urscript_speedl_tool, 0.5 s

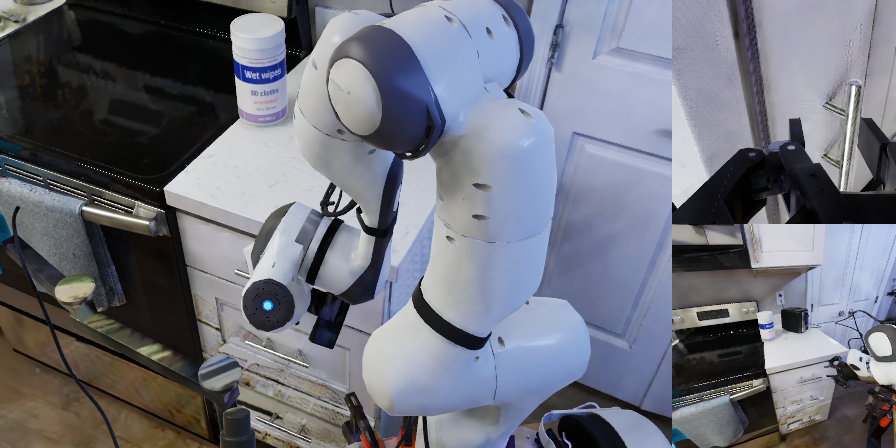R -62 902 867, 6 65 76, -35 72 -59, 40. Camera 840, 1 66 75, 100 -1 0

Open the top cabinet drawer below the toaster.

speedl(in_tool([0.005, 0.005, 0.006, 0.00, 0.00, -0.01]), a=5)
rq_move(139)
